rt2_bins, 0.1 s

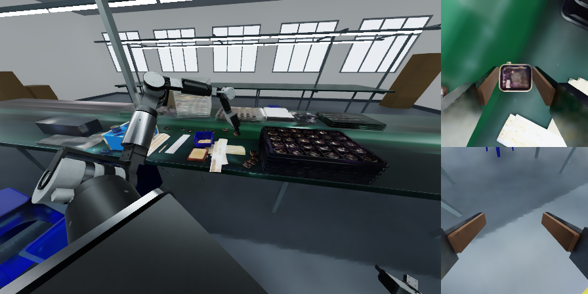R 711 -447 -342, 76 4 -65, 3 -100 -2, 74. L 789 449 50, 35 -23 -91, -54 -84 0, 44. Base. Head 40 33. Camera 114 36 437, 64 54 -55, 64 -77 0

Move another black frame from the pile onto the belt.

0 128 128 128 128 128 128 0 144 144 128 129 127 136 144 128 128 128 128 128
